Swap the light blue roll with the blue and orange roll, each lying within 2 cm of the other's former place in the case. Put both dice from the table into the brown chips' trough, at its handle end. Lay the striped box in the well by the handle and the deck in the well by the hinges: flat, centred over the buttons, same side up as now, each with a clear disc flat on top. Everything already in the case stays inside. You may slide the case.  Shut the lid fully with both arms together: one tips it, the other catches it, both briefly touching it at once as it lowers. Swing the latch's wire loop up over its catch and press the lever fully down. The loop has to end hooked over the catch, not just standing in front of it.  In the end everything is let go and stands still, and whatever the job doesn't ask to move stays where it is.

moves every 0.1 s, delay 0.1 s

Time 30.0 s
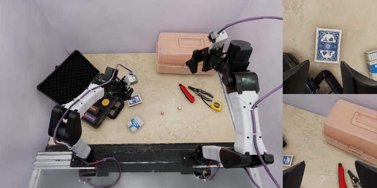C562 R559632364460537584591500542090 L481705358565572525539497408078

L512504510504503497505
L511505507504503497500
L510507504503504498500
L510507502502504498500
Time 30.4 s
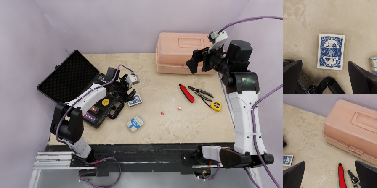C562 R559632364460537584591500542090 L483707360566570527539499408082

L510507502502504498500
L510507501502504498500
L509505500502504498500
L508502501502504498500
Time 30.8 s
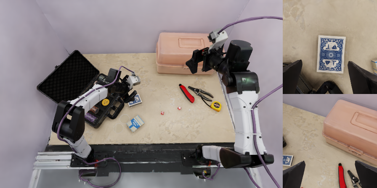C562 R559632364460537584591500542090 L484710360566570526538499408082

L507499501502504498500
L506499501501504498500
L506498500501503498500
L506498500501504498500
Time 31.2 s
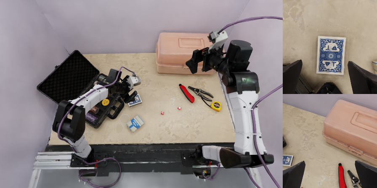C562 R559632364460537584591500542090 L484710360566570526538499407082

L506497500502503498500
L505497500501503498500
L504497501
L502498501
